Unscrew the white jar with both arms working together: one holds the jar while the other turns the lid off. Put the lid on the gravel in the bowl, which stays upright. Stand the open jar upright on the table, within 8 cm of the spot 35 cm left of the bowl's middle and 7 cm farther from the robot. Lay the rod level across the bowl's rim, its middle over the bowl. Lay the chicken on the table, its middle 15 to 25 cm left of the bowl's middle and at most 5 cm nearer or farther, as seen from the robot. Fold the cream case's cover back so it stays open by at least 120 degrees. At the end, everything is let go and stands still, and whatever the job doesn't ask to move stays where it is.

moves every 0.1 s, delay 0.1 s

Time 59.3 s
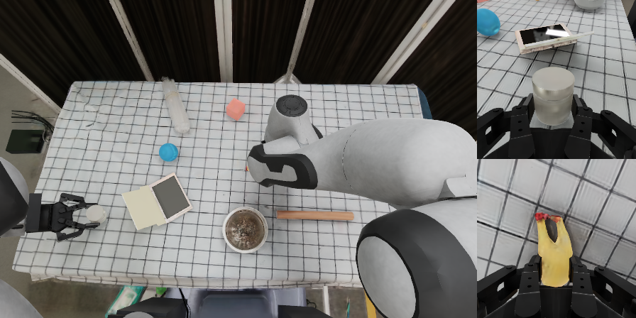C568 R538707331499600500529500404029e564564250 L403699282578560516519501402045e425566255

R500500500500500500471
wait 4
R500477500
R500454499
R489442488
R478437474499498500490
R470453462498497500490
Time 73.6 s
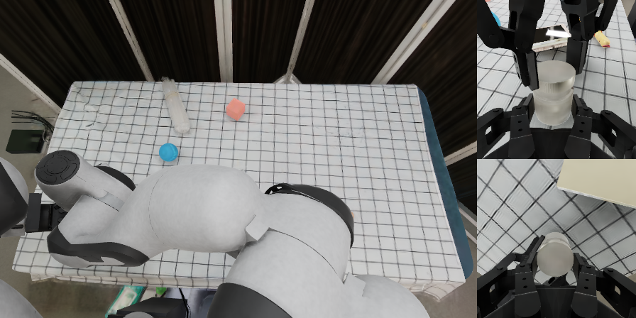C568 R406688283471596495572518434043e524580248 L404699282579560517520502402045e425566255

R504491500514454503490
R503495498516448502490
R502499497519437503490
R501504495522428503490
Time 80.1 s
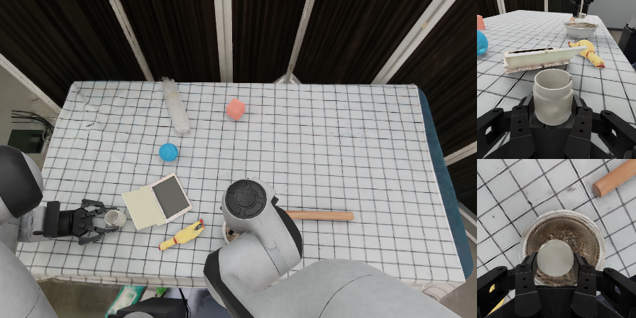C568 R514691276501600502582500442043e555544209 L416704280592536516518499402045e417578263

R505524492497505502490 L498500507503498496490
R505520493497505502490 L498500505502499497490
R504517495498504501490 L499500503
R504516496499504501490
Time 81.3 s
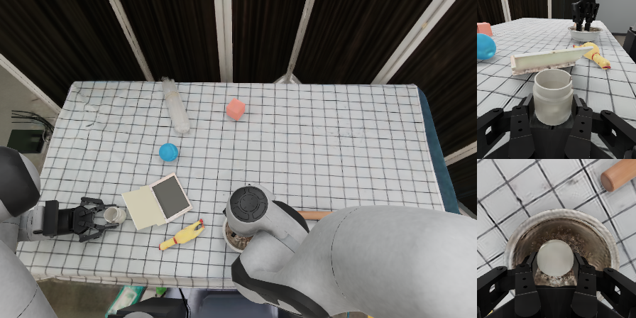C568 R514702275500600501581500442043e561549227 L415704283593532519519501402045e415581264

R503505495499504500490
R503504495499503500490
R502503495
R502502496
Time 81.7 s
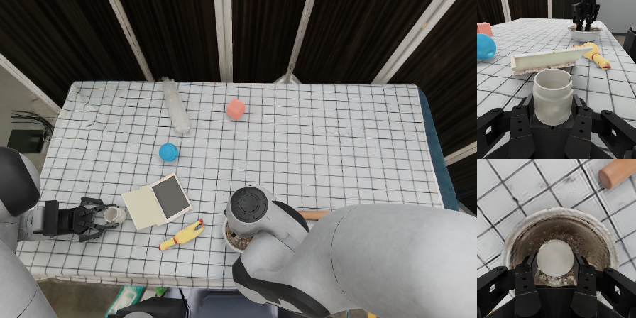C568 R515703274500600500580500440043e561549228 L415704283593532519519501402045e415581264

R502501497
R502500498
hold
hold
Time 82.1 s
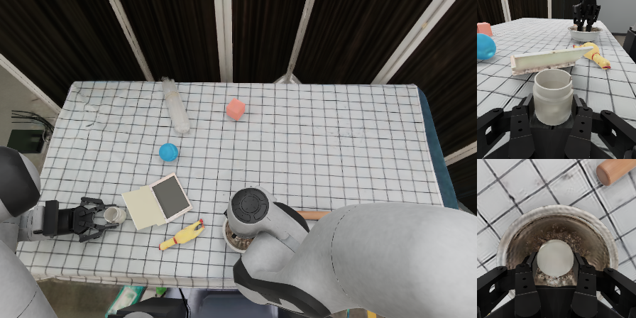C568 R515704274500600499579500439043e561549228 L415704283593532519519501402045e415581264

hold
hold
hold
hold
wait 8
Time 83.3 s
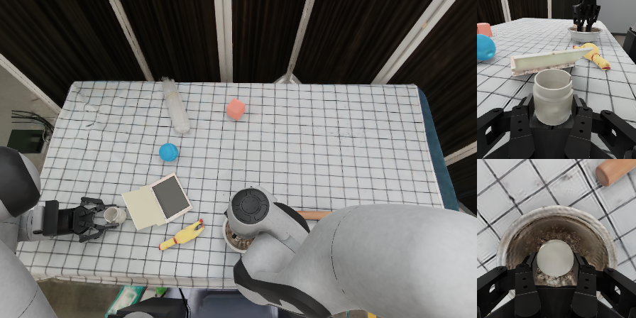C568 R515703274500600500579500439043e561549228 L416704282593532519519501402045e415580264

hold
hold
R500500500500500500514 L500500500499500500540
R500500500500500500511 L500500500499500500540
R500500500500500500511 L500500500499500500540
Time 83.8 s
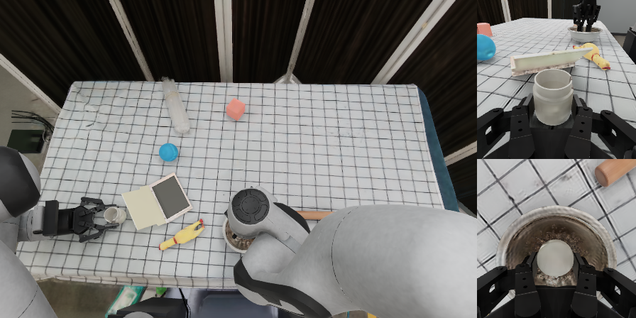C568 R515703274500600500579500439046e561549228 L416704282593532519519501402048e415580264

R500500500500500500505 L500500499499500500534
L500501499499500500525
L500501499500500500516
L500501500500500500508
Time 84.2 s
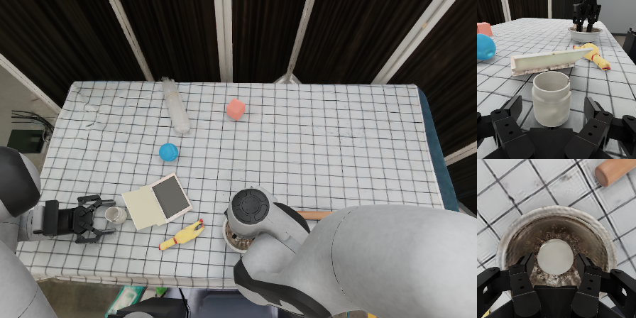C568 R515703274500600500579500439054e561549228 L416704282593532519520501402081e415580264

hold
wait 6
R500486500 L489495498
R500472500 L478490495
R504459501500506500507 L470484494
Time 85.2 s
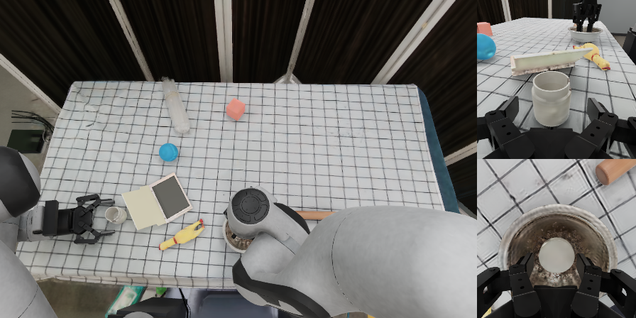C568 R514702273498600499579501438054e561548225 L415704282593532519520501402085e415580264

R512451502501511498507 L467479494
R516457501501511496505e462488412 L472478496
R529468503502514496500e471493428 L478473497
R539478505502515496500 L483469497500501497500
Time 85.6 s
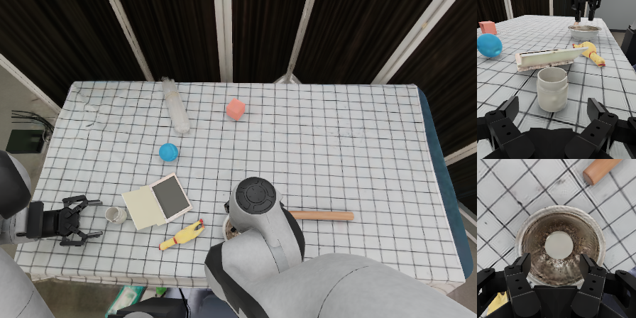C568 R515691275497600499571501429062e554544208 L407700281592535520521501402085e413579262

R538488503500513498500 L488470497500501497500
R540495504499514500500 L490467498
R541498505498516501500 L492464498
R536500505498515502500 L495467498
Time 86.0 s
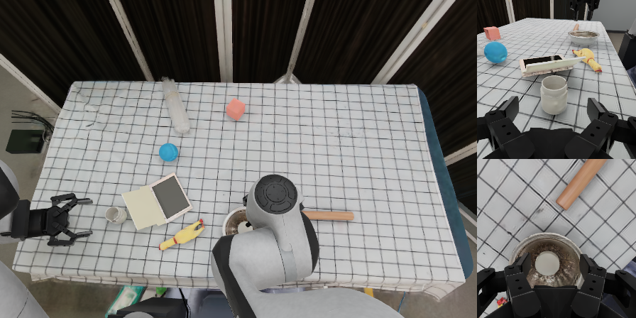C568 R527687277501600502559501419062e550543197 L403693280592534520521501402085e413575259

R537500506498516502500 L496465497e500479480
R538500507498517502500 L497464496e501478479
R533500506498516502500 L498466496
R535500507499518502500 L499474495
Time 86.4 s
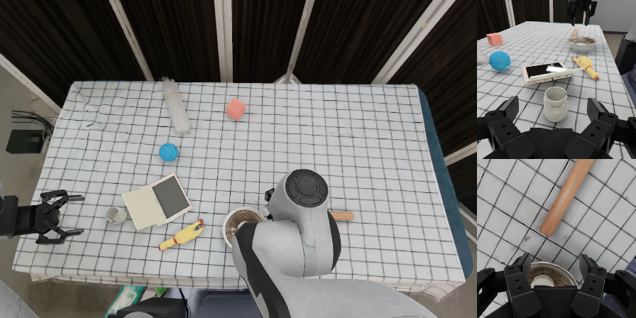C568 R540687279501600501545501411062e551543198 L401685281592534519520501402085e414570255

R537500508499519502500 L500482495
R532500507499517502500 L502489494
R534501508499518501500 L502493494
R533501508499517501500 L501494494
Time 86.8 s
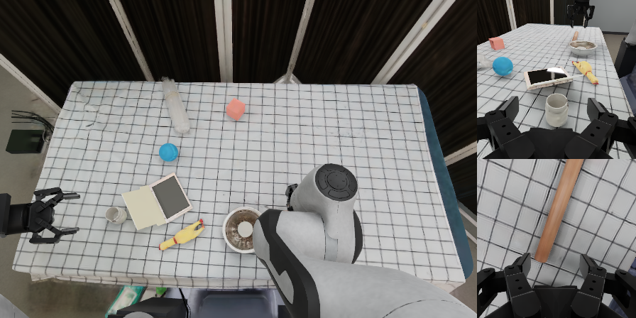C568 R551687282501600501529501404062e552543199 L401681281592534520521502402085e414567252

R532502508499516501500 L501494495
R521502506499511502500 L500494496
R517502506499510502500 L499495498
R513503507499509502500 L498496499
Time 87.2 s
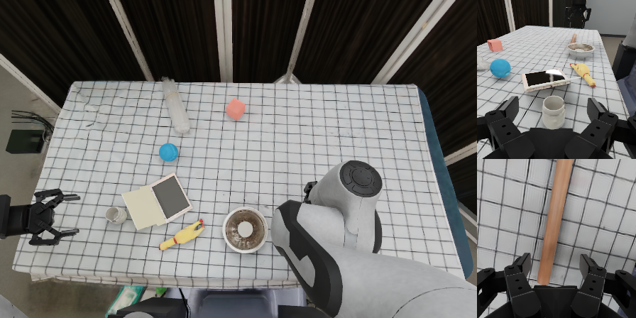C568 R562687283501600501514501401062e553543201 L402681280593533519520501402085e414567252

R512503507499508502500 L499498500
R510503508499507502500
R508503508499506503500
R506502509500506503500
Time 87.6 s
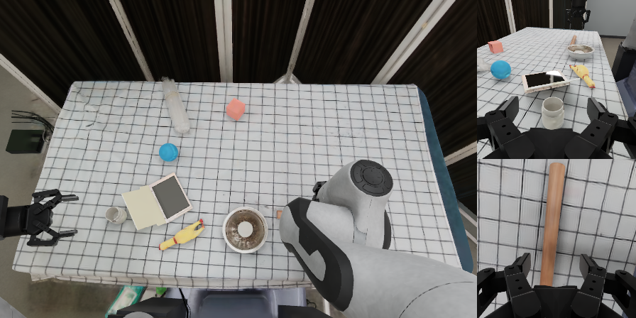C568 R567687283502600500507500400062e554543202 L401680279593532520520501402085e414567251

R505502510500506503500
R505502510500505503500
R505503510500505503500
R503503509500504503500
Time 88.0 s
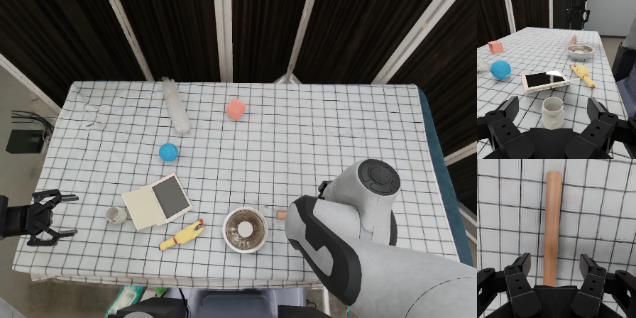C568 R570687284502600501502500400062e555543203 L401680279593532520520501402085e414567251

R500503508499502503500
R497502508499501503500
R496502508
R496502508
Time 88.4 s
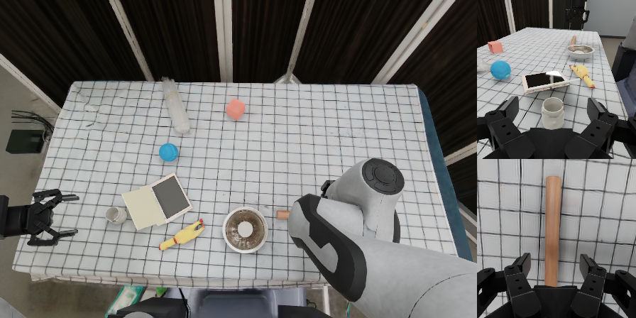C568 R571687284502600501500501400062e556543203 L402680279593532519520501402085e414567251

R496502507
R497502506
R497502504
R498501502
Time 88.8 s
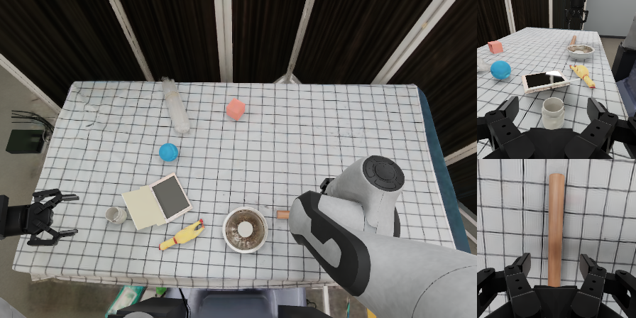C568 R570688285500600500500500400062e557543205 L401680280593532519520501402085e414567251

hold
hold
R501499498
R501499498
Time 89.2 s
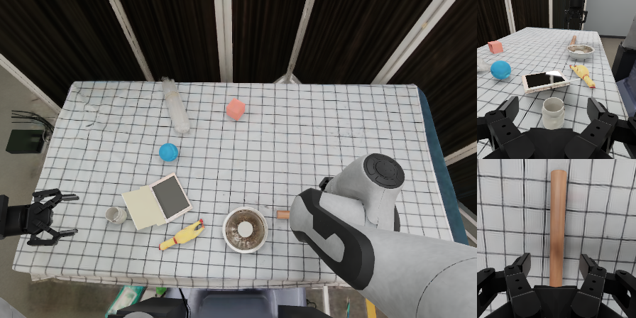C568 R570688286499600500499500400062e559543206 L401680280593532519520501402085e414567251

R501499498
R501499498
R501499498
R501499499
R501499499
R501499499
R501499499
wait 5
R500515498
R500526498500501499500
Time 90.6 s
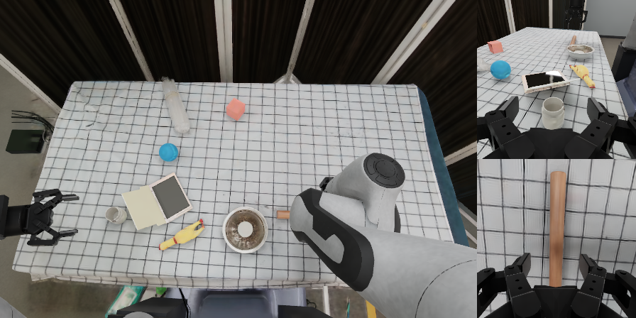C568 R570688286500600500499500400062e559543207 L401680280593532519520501402085e414567251

R499534499
R495533501
R491531503502501504500
R490528506502501505500
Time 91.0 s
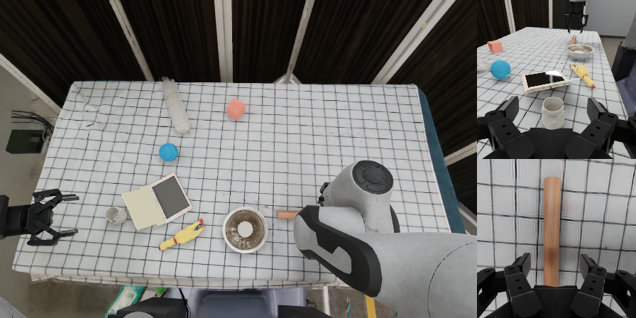C568 R572694284505600499499499400062e565544212 L401680280593532519520501402085e414567251

R491524506502501505500
R491521506501501505500
R491518508501501505500
R490516509501500505500
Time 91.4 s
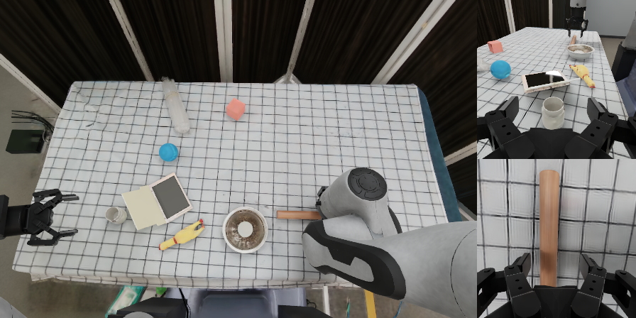C568 R572700283504600499499499400062e573546218 L401680280593532519520501402085e414567251

R489515509502500504500
R490515509502500504500
R490514508501500504500
R490511508501500504500
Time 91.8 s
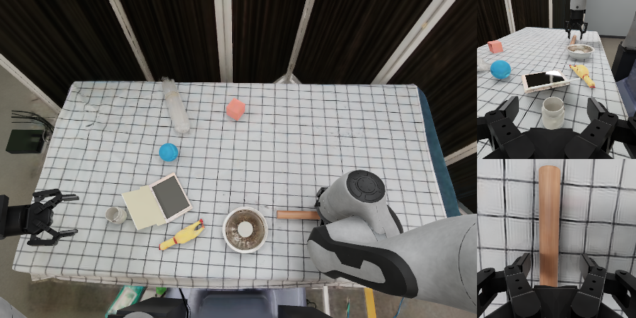C568 R572703283503600500499500400062e577547222 L401680280593532519520501402085e414567251

R490509509501500503500
R491507509501500503500
R491505508501500503500
R491505508501500503500
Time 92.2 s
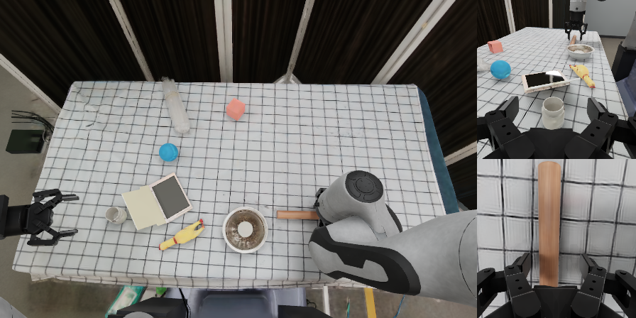C568 R572705283503600499499499400062e579548224 L401680280593532519520501402085e414567251

R492505507501500503500
R493505506
R495504504
R497502502
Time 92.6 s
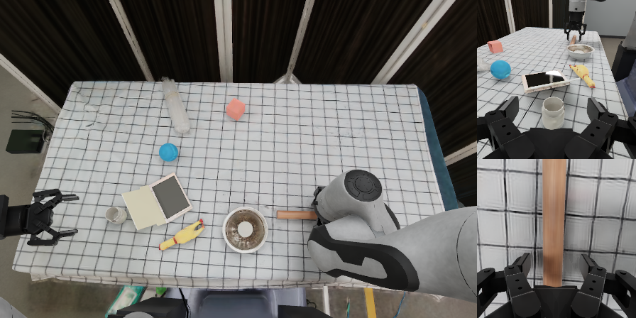C568 R570705285501600500499500400062e580549225 L401680280593532519520501402085e414567251

hold
hold
hold
hold
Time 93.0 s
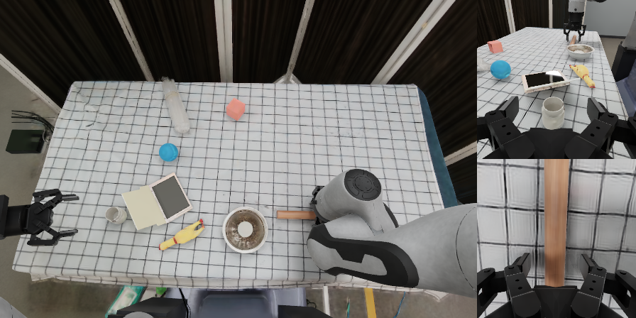C568 R570706285500600500499500400062e581549226 L401680280593532519520501402085e414567251

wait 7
R501499500500500500460
R501499499500500500460
R500500499500500500460
R500500498500499500460
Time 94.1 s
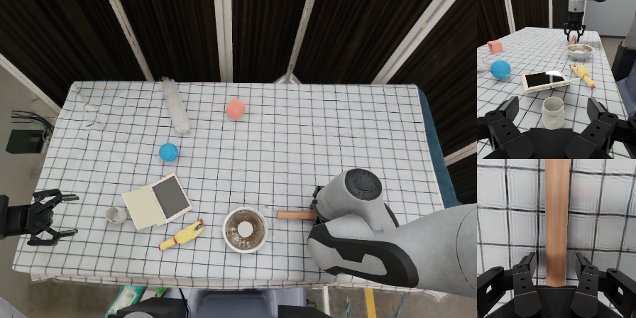C568 R570706286500600500498500400044e580549226 L401680280593532519520501402085e414567251

R500500498500499500461
R500500498500499500470
R500500498500499500475
R500500499500499500475
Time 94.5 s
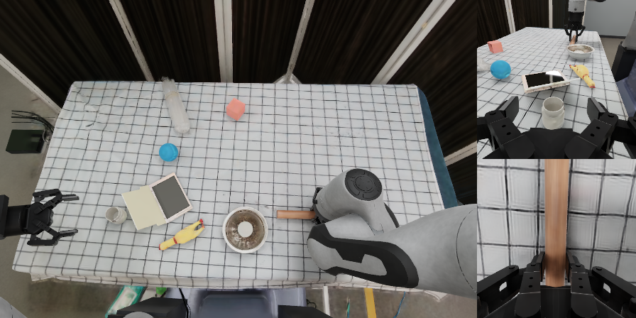C568 R570706286500600500498500400025e580549226 L401680280593532519520501402085e414567251

R500500499500499500475
hold
hold
hold
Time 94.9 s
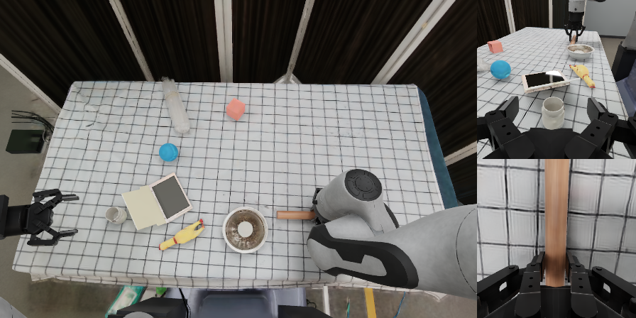C568 R570706285500600500499500400025e580549226 L401680280593532519520501402085e414567251

hold
R500478500
R500456500
R494441497e414478429
R489432492500497496490e398481413
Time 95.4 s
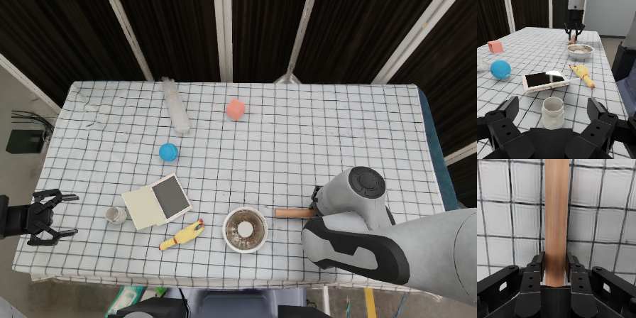C568 R568702287497600501498501400025e576547221 L401680280593532519520501402085e414567251

R475444486500494495490e408488419
R461457484501491495490e425494430
R454473484501490495490
R454486483500491496490
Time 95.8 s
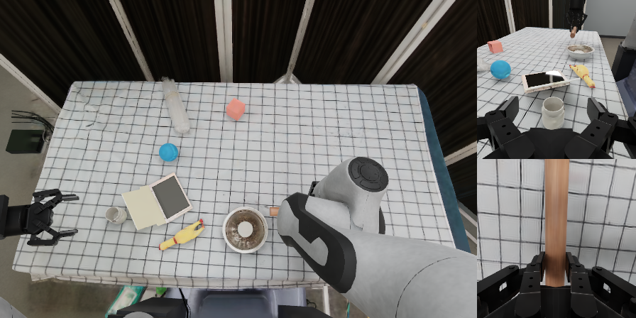C568 R560689285498600501503501400025e556543206 L401680280593532519520501402085e414567251

R455494484499492499490
R455498486499494500490
R453498488499494501490
R451498488499494500490
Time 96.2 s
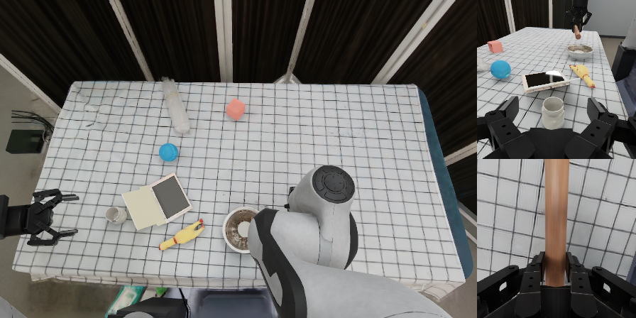C568 R547687280501600501514501401025e549544197 L401680280593532519520501402085e414567251

R450498488499495500490
R448497489499495500490
R446496490499495501490
R446495492499496501490
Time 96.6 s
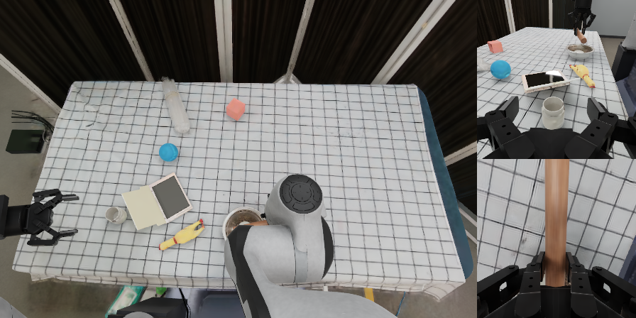C568 R534688276501600501523501403025e547544194 L401680280593532519520501402085e414567251

R459495495
R464501495498499501490
R468506496498499502490
R469509496498499502490
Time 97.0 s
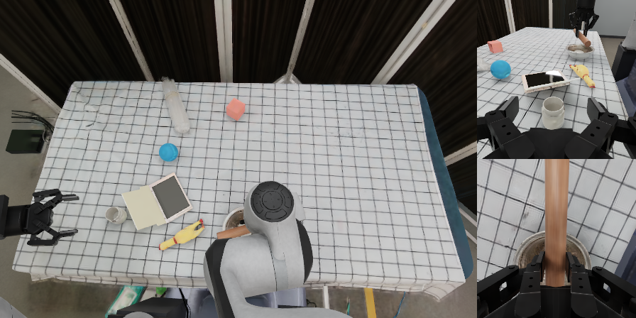C568 R523687274502600502528502404025e546545193 L401680280593532519520501402085e414567251

R472509499
R478511502498501502490
R483511504498502503490
R486511505498503503490
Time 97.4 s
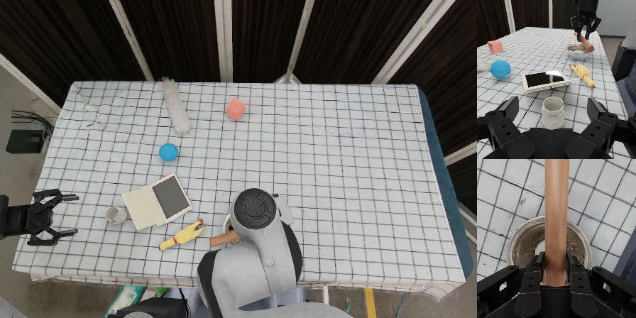C568 R519690272503600502531501405025e546544197 L401680280593532519520501402085e414567251

R487510505498503504490
R487509505498503504490
R486508505498503505490
R486507504498503505490
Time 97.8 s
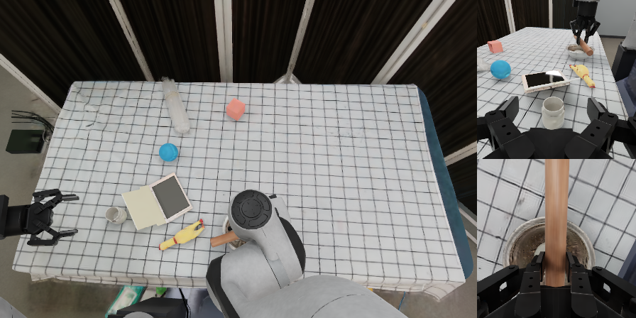C568 R519694272505600502531501405025e551544206 L401680280593532519520501402085e414567251

R485504503498503506490
R486502502497504506490
R487500501498504505490
R489500501498503503490
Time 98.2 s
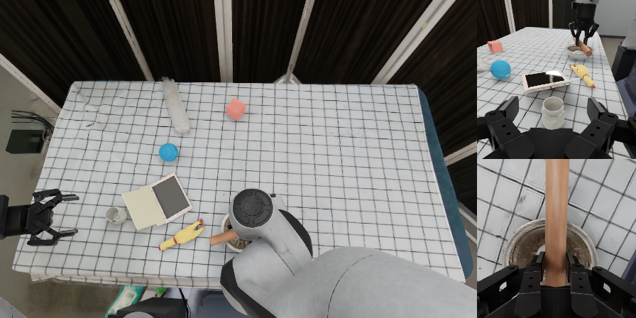C568 R518695273503600502531501405025e557544213 L401680280593532519520501402085e414567251

R490500500498502503490
R490500500498502503490
R491500500498502503490
R494500500
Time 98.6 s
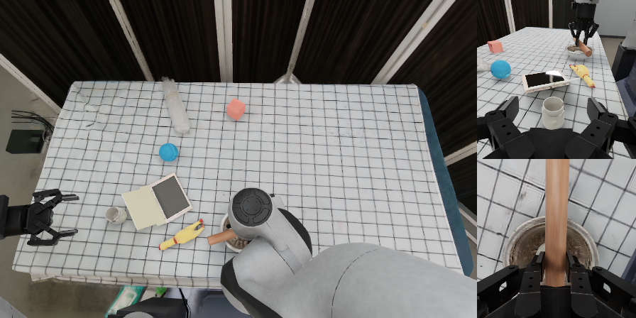C568 R516695273501600501530501405025e559545214 L401680280593532519520501402085e414567251

R497500500
hold
hold
R502500500
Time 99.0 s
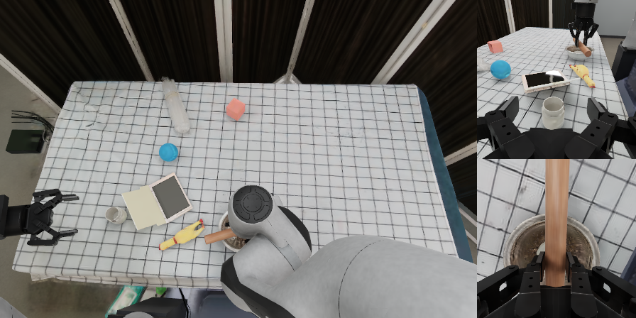C568 R515695273499600500529501404025e561545216 L401680280593532519520501402085e414567251

R502500500
R502500500
R502500500500500499528
R502500500500500499528
R502500500500500499528
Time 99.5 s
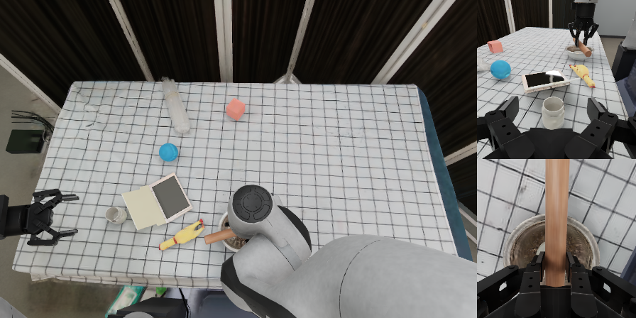C568 R515695273499600500529500404030e561545217 L401680280593532519520501402085e414567251

R502500501501500499519
R502499502501500499510
R501499502
hold
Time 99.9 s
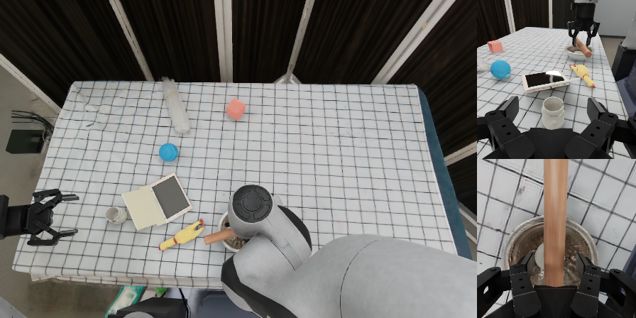C568 R515696273500600500529500404053e561545217 L401680280593532519520501402085e414567251

hold
hold
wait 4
R500480500
R500460499
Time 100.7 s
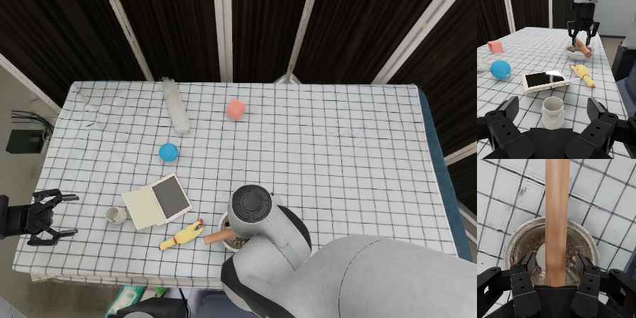C568 R515695273500600500528500404053e559545215 L401680280593532519520501402085e414567251

R509443506501499500533e438501385
R517427514503497500533e444505375
R524427522506496501529e459507391
R530436527508496501520
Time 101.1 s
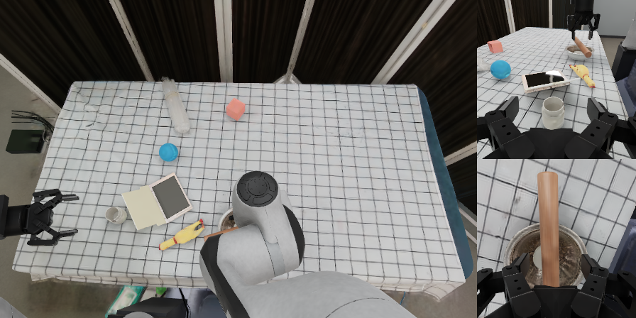C568 R519686274501600494525494403069e550544200 L401680280593532519520501402085e414567251

R536457524506496500512
R534479515502497501500
R530490512499498502500
R526495510498498503500
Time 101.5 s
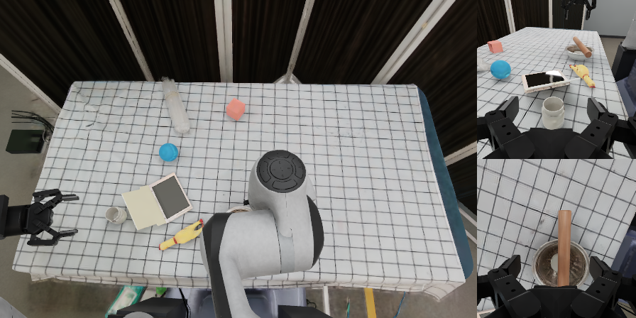C568 R527671281502600502527501404085e544546181 L401680280593532519520501402085e414567251

R524496510498498502500
R521496510
R519496509
R516496508
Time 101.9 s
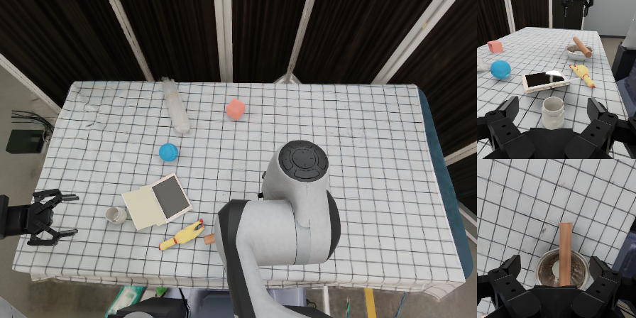C568 R533669284501600501527501404085e545546182 L401680280593532519520501402085e414567251

R515497507
R514498506
R514498506
R514498506
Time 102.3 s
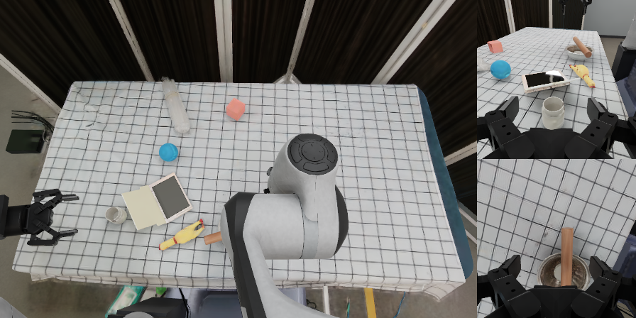C568 R535667286501600502527501404085e545546182 L401680280593532519520501402085e414567251

R513499505
R511501504
R509502502
R507502502
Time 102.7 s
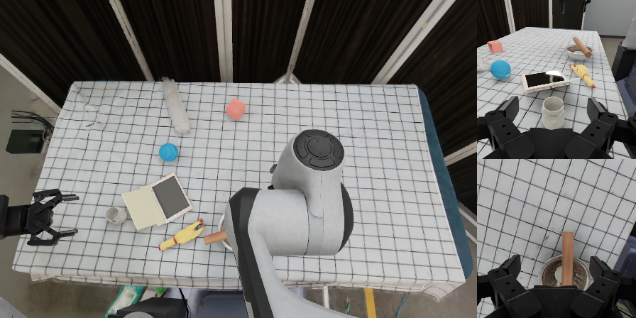C568 R537666287501600502527501404085e545546182 L401680280593532519520501402085e414567251

R507503501
R507503501
R506503501
R503502501
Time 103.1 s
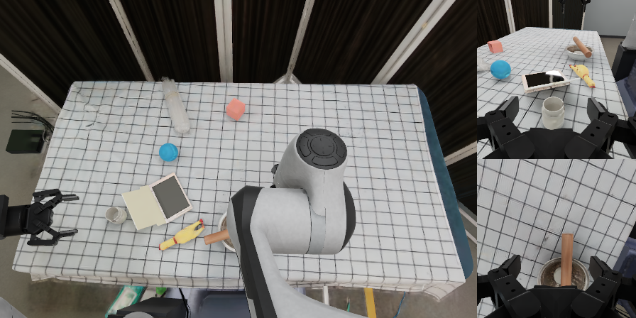C568 R538666287501600501528501404085e545546183 L401680280593532519520501402085e414567251

R500502501
R497502500
R496502500
R497501500
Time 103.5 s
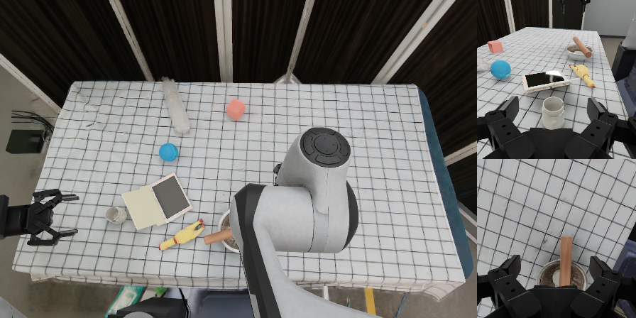C568 R539666287501600501529500404085e544546183 L401680280593532519520501402085e414567251

R498501501
hold
hold
hold
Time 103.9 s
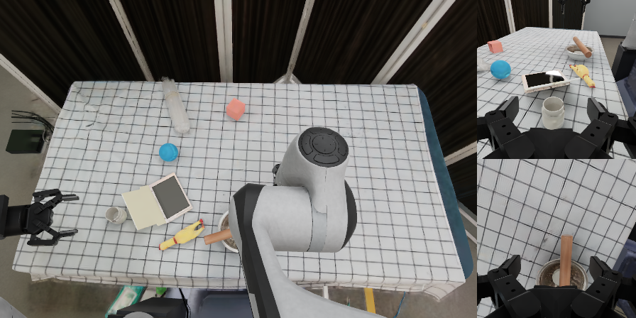C568 R539667287501600500529500404085e545546184 L401680280593532519520501402085e414567251

hold
hold
hold
hold
